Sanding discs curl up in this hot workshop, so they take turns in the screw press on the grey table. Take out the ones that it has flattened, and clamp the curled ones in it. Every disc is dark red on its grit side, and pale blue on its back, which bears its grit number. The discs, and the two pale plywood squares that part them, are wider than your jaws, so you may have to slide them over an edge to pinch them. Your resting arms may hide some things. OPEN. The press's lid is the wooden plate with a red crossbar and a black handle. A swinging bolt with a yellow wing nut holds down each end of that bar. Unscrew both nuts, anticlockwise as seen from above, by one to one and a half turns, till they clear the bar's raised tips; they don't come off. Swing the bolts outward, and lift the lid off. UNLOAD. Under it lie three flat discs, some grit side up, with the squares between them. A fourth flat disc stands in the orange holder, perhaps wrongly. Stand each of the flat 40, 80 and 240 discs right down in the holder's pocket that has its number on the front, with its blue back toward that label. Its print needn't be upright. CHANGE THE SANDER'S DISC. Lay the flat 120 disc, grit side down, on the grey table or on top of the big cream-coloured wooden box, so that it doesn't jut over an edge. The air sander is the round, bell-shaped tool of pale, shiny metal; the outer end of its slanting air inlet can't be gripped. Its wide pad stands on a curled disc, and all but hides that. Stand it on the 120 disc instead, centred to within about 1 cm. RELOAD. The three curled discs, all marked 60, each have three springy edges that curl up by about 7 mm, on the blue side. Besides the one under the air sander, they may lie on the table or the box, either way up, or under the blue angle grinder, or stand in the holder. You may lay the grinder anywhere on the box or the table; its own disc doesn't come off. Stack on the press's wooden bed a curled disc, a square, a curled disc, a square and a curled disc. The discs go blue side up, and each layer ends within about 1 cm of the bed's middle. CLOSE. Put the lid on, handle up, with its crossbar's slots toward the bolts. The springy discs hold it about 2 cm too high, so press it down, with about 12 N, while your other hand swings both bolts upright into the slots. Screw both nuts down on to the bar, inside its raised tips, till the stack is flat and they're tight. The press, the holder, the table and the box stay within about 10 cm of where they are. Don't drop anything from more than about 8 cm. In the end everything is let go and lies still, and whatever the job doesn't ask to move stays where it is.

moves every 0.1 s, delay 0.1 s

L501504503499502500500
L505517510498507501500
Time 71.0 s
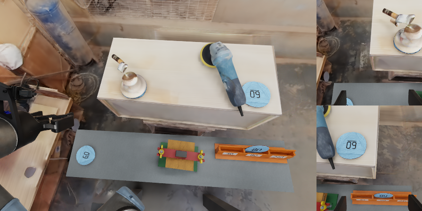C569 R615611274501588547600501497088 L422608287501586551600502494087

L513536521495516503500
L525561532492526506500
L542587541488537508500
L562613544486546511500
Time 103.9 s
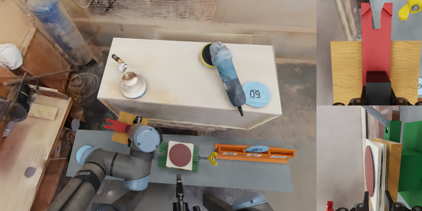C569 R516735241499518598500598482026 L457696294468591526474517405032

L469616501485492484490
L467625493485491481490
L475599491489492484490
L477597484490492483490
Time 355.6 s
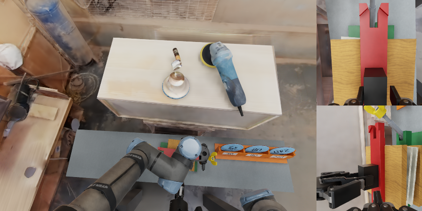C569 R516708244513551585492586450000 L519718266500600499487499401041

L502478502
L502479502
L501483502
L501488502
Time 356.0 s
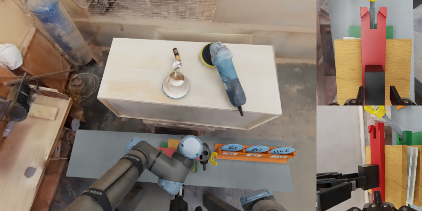C569 R516708244513551585492586450000 L519714266500600499487499401041

L501493502
L502495502
L502497502
L502497502
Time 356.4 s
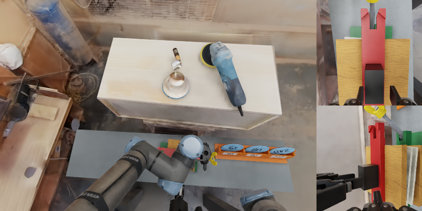C569 R516708244513551585492586450000 L519712266500600499487499401041

L501498501
hold
hold
hold
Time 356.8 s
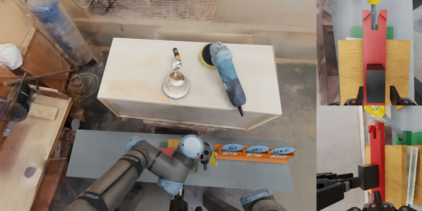C569 R516708244513551585492586450000 L519711267500600500487500401041

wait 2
L532503500500501496500
L604509493499503487500
L603509493499503487500
L660517473496506481500
L628514474497505485500
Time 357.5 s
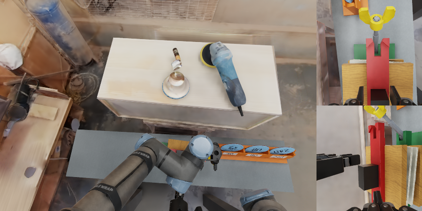C569 R516708244513551585492586450000 L535712267507600500485501401041

L629516464496505485500
L591512471496504490500
L560509478497503493500
L534506487498502496500
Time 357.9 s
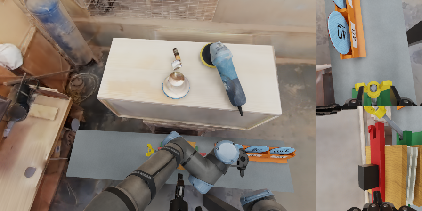C569 R516708244513551585492586450000 L565716260519598496481500402041

L517504493
L508502497
L504501498
L502501499
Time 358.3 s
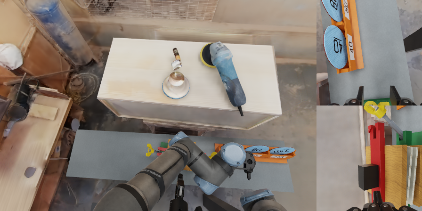C569 R516708244513551585492586450000 L571717257522598495480499402041

hold
hold
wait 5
L500517504501497507500
L503549510503494519500
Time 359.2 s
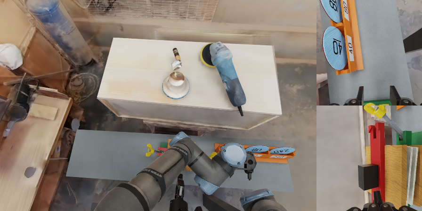C569 R516708244513551585492586450000 L572717257522598495480499402041

L504565512505492525500
L504558510504493522500
L503542506504495516500
L502524503502498509500
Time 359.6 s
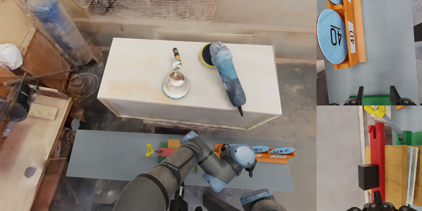C569 R516708244513551585492586450000 L572729260506600498486499401041

L502512501501499505500
L501506500
L501503500
hold
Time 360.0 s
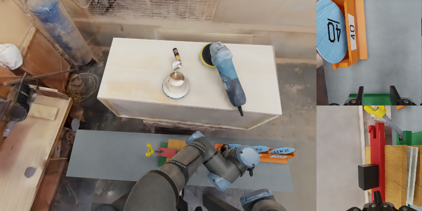C569 R516708244513551585492586450000 L572733260500600500487500401041

hold
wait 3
R501500506
R502500512
R503501518500501500500
